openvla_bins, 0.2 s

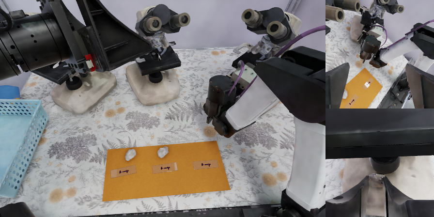R 279 -73 666, 73 -52 44, 68 62 -39, 22. L -55 -100 298, 77 -45 46, 59 20 -78, 87. Camera 571, -1 -61 -79

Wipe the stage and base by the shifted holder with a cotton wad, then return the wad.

140 139 119 129 127 127 0 128 128 128 128 128 128 255
